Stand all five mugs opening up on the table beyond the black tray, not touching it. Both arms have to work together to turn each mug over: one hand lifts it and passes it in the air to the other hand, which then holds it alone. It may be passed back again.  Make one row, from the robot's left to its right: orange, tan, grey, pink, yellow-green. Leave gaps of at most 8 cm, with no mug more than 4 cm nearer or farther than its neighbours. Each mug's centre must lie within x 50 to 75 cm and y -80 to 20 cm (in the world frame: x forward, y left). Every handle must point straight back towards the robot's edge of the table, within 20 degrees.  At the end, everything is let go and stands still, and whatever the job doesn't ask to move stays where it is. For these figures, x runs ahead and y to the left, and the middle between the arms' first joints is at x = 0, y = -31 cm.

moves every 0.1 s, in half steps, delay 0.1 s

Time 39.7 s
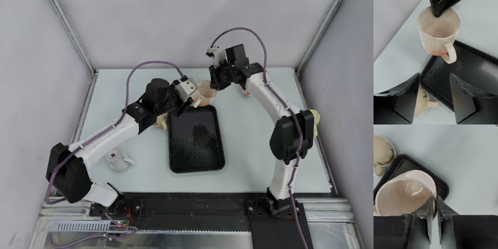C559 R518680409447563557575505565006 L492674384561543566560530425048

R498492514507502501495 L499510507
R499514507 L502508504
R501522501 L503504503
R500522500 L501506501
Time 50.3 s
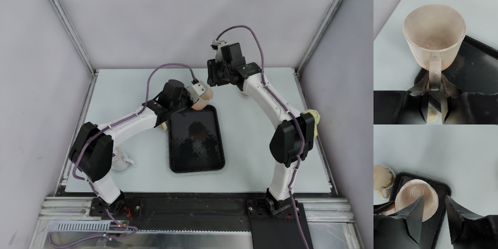C559 R519679410464565567592513536035 L498692394555553564559530425014

R507504490496500496500 L513448512516502485490
R508488491 L510456509514502488490
R508470491 L507468504510502492490
R515448489 L504484501504502496490
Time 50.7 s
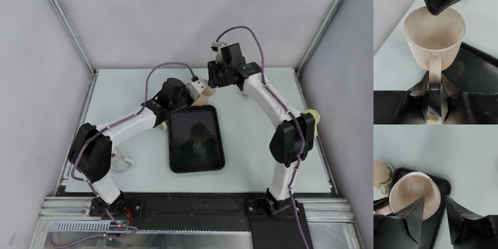C559 R520679408465567565592513536035 L500686396558545567560531427014

R521436486
R545446489500502497500 L495514506497496500490
R569462498498506496500 L492518512494492500490
R608494511498512496540 L476536538491474495490
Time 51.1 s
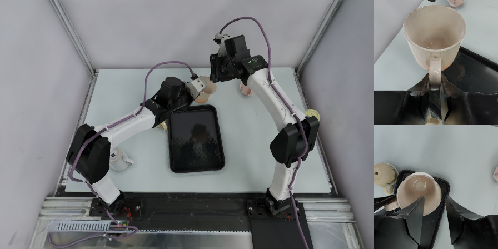C559 R524668408466565568593513535035 L500684396559543568561531427014

R633520526500518494540 L462554566487458491490
R656544527500520494539 L435582603482432484490
R664564530501522493513 L412612631478412480490
R667570524504520493508 L393626640480398474490
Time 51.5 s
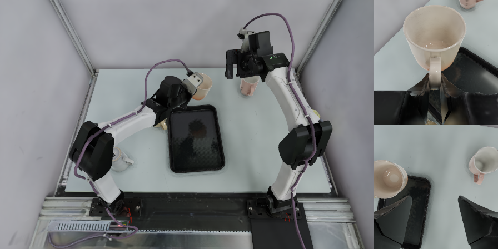C559 R545669410476566571597511523081 L496689403551543574573524436014

R665568520507520493500 L383614639486392468490
R663562507511520494500 L392582620497400468490
R663556499514520494500 L403554604507412468490
R662556484514518494500 L430528574510434477490
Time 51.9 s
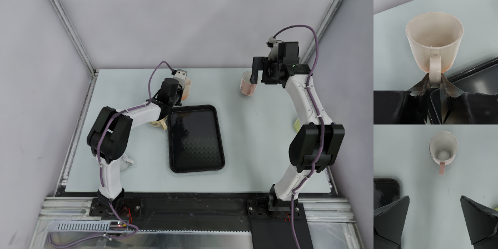C559 R577681410491567574600508504085 L479710421515548586597508478014

R662556476514518491500 L452518553509452484490
R657560461512518489500 L474508535508468491490
R650562450512520489500 L480508525504478496490
R640562437509520490500 L484514518500484500490
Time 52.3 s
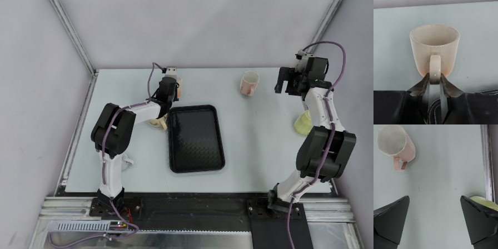C559 R600688404504565576599506490085 L474710426506544590600501493014

R634560429511518488500 L485518514497486503490
R610552435511514488500 L486520512499488504490
R588548442509510490500 L486520512497488506490
R551534465508504491500 L488520511497490506490
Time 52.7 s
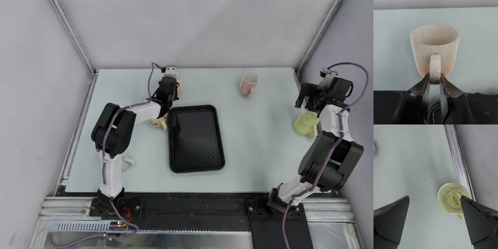C559 R624697389519562576596502474085 L474710427504542590600500496014

R527524482507498493500 L490516505496492504490
R507518498504494496500 L493510499497496503490
R500516500503494497500 L496504496
R497518500501494499500 L498502496
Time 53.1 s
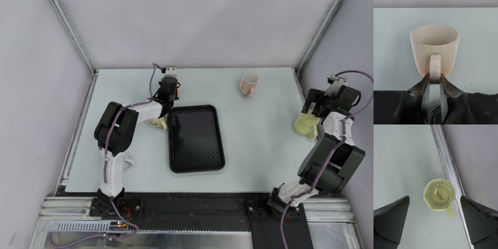C559 R628697387522560577596500473085 L473711428500543591600501500014

R496520499 L498502496
R496522499 L498504496
R496524499 L500502497
R497522497
